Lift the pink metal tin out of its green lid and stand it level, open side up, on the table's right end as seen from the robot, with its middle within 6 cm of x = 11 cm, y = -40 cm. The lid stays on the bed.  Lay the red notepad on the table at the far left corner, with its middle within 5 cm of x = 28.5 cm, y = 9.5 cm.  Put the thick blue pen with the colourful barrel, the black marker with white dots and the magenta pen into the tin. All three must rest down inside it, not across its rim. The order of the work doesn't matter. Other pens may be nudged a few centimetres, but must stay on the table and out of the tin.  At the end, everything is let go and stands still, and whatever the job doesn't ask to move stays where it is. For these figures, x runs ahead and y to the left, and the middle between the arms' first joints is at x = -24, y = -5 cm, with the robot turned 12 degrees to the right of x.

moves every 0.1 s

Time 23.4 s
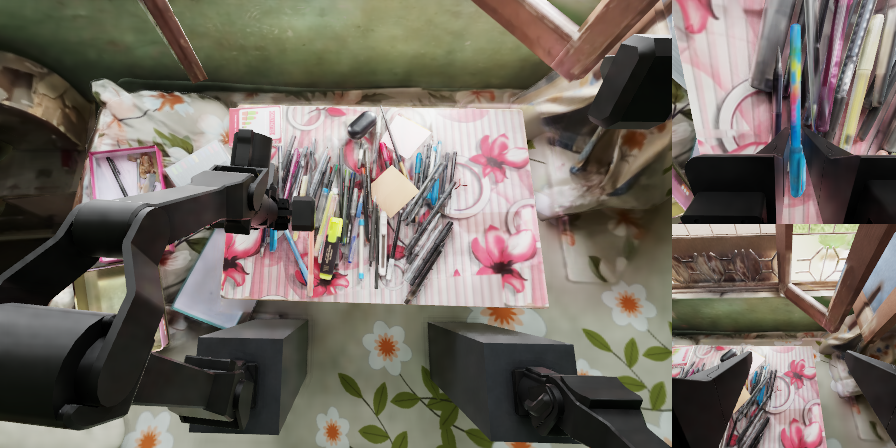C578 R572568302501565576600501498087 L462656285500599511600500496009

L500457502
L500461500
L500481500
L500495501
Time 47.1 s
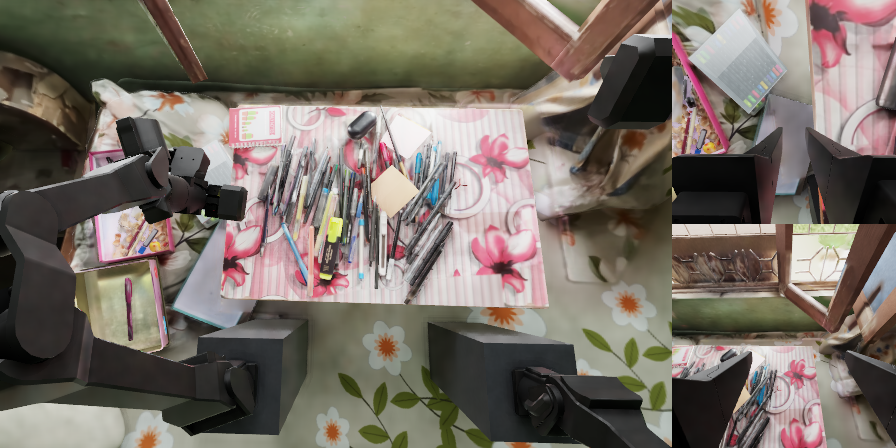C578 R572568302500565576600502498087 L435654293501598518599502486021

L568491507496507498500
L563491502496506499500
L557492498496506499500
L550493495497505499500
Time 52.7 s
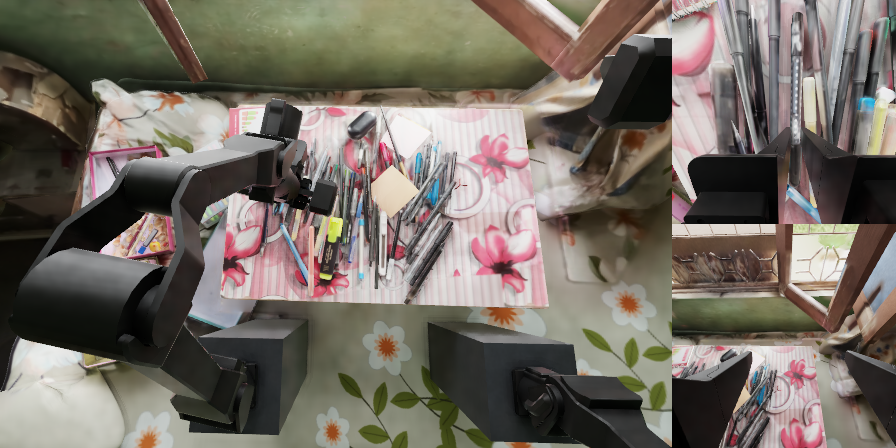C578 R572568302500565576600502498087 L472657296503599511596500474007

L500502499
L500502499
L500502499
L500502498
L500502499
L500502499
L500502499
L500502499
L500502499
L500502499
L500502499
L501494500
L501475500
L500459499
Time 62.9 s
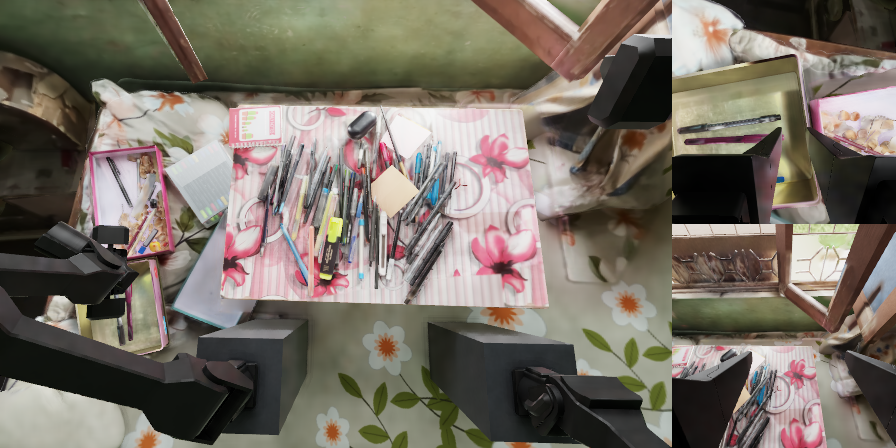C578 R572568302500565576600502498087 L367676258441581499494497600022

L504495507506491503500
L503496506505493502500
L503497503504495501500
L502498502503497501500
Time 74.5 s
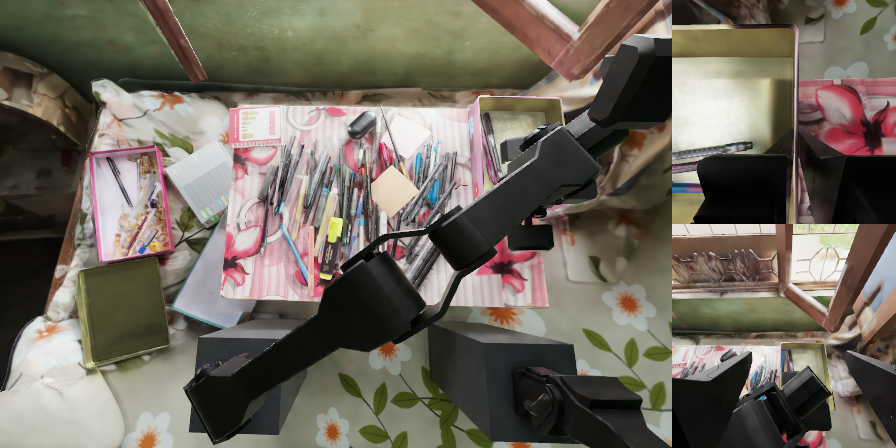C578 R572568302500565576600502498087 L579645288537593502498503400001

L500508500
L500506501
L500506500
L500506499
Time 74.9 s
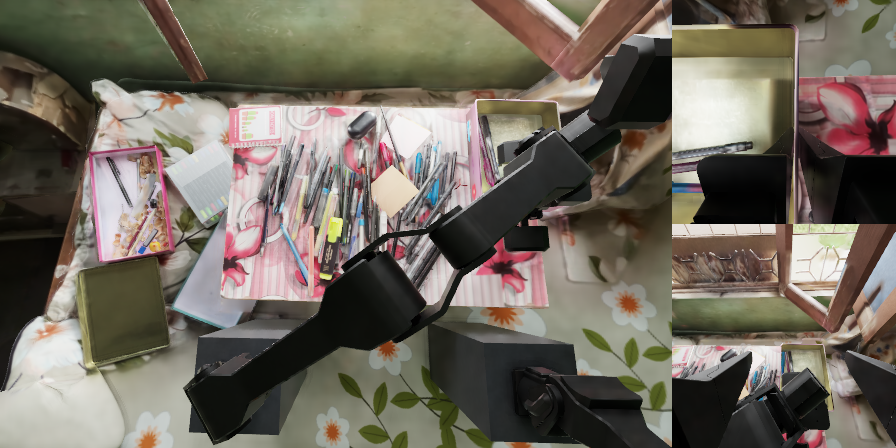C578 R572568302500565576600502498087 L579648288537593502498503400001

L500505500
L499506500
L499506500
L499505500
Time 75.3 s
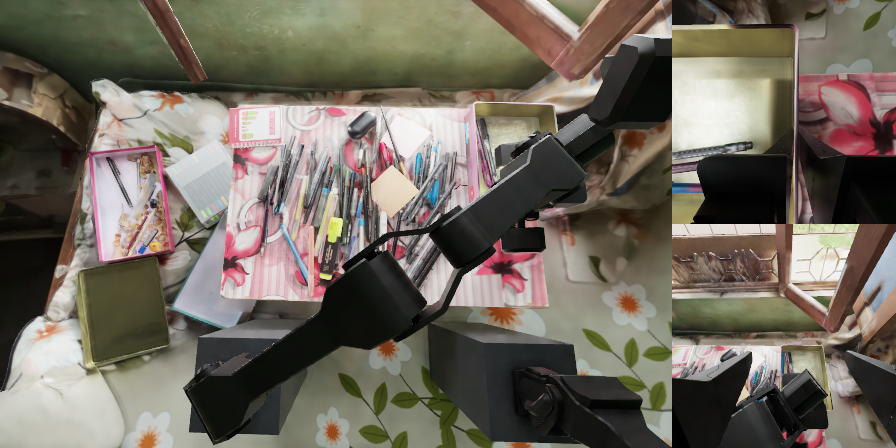C578 R572568302500565576600502498087 L579649288537593502498503400001

L500504500
L500505499
L500506500
L500505501
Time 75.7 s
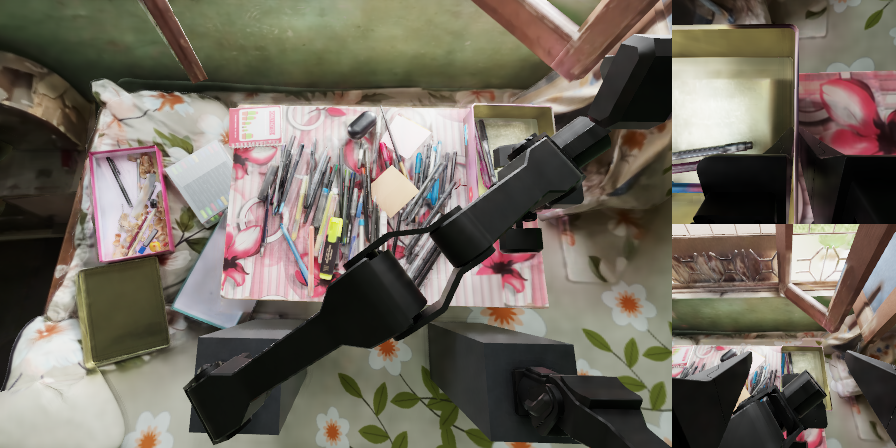C578 R572568302500565576600502498087 L579651288537593502498503400001

L500505500
L500504499
L499502500
hold
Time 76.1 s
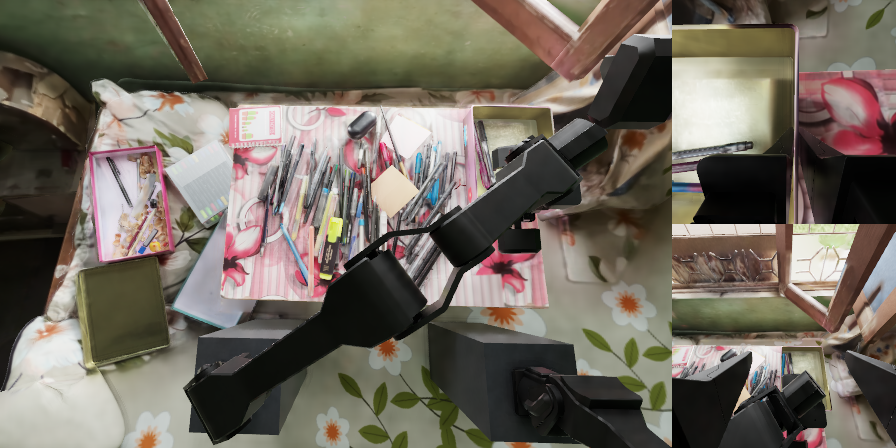C578 R572568302500565576600502498087 L579652288538593502498503400001

hold
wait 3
L500501500499500500521
L500501499499500500521
L500500500500500500517
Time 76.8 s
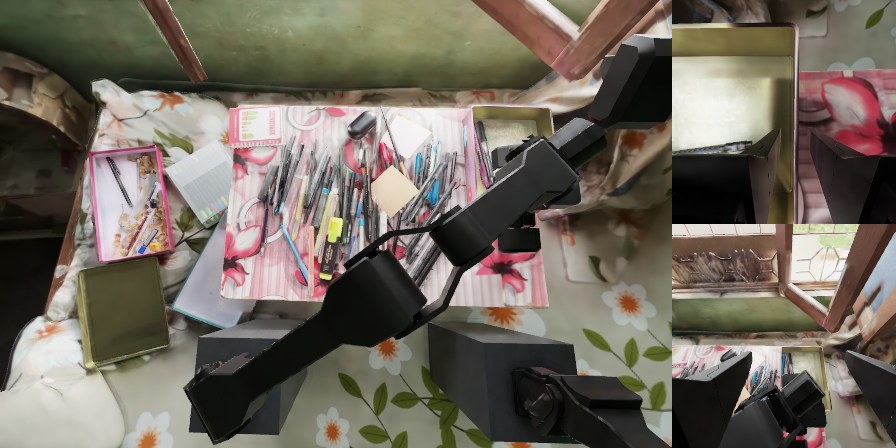C578 R572568302500565576600502498087 L579652288537593501498502400024

hold
hold
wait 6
L496487501
L484462500
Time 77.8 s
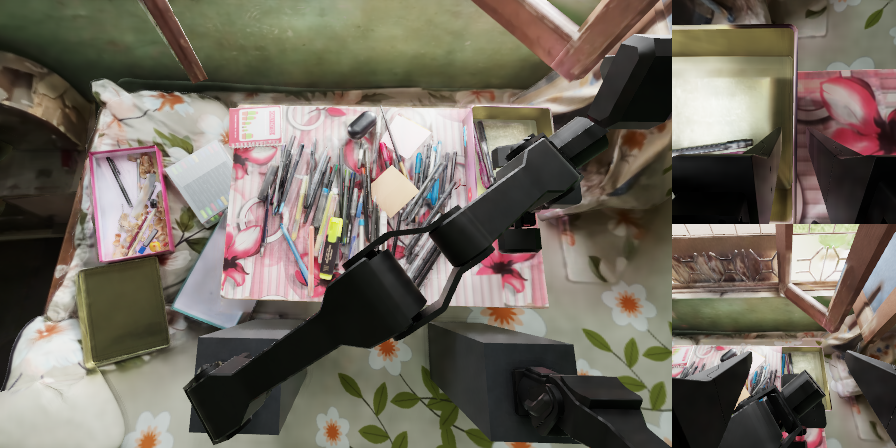C578 R572568302500565576600502498087 L578651288537593501498502400022

L473440497
L475447497
L487476497
L497497498
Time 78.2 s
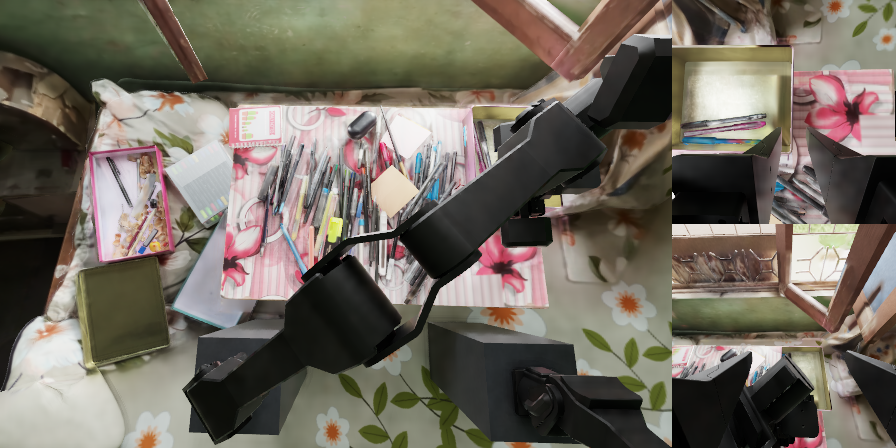C578 R572568302500565576600502498087 L570632288538593502498503400022

L499502499
hold
hold
hold
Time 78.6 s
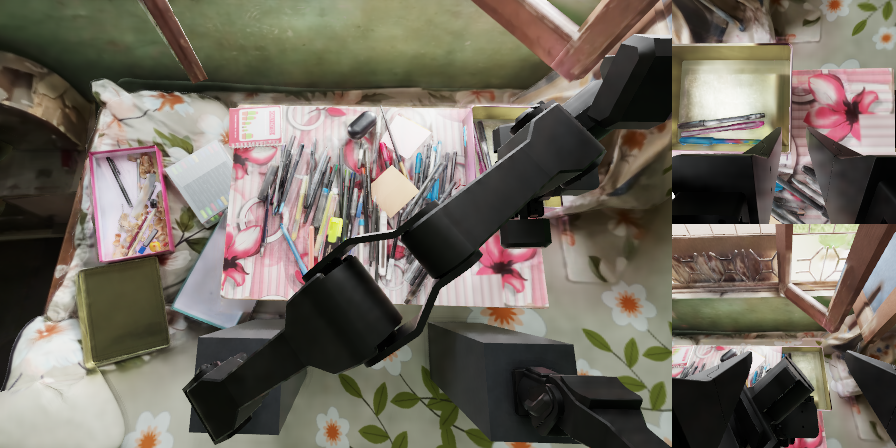C578 R572568302500565576600502498087 L570633288537593502498502400022

hold
hold
hold
hold
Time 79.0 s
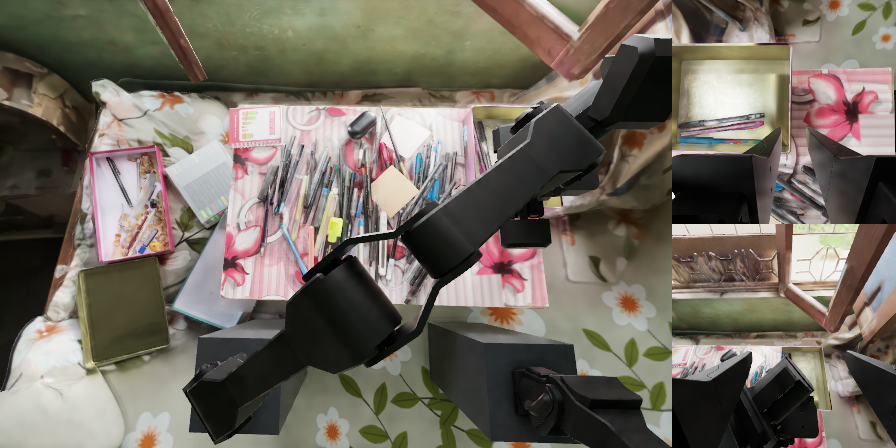C578 R572568302500565576600502498087 L570633288537593502498502400022

hold
hold
hold
hold
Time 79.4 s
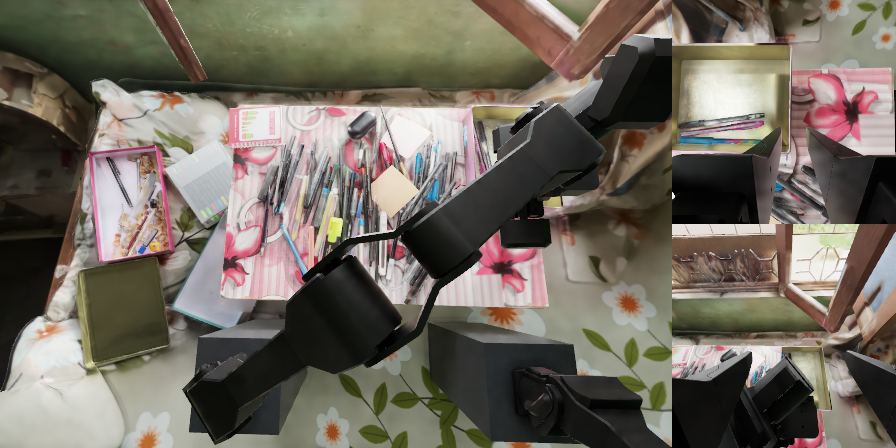C578 R572568302500565576600502498087 L570633288537593501498502400022

done
